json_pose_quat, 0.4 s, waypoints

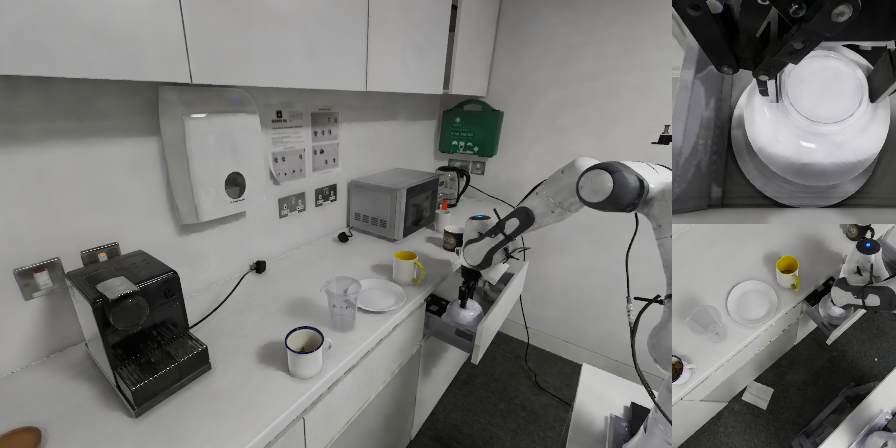R 524 -331 -99, 0 -3 -100, -1 -100 3, 70. Camera 228 773 601, 61 -71 -35, -76 -65 0
{"arm": {"position": [0.524, -0.331, -0.099], "rotation": [0.013, 1.000, -0.003, -0.002], "gripper": 0.070}}

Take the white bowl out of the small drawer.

{"arm": {"position": [0.524, -0.326, -0.087], "rotation": [0.000, 1.000, -0.007, -0.003], "gripper": 0.030}}
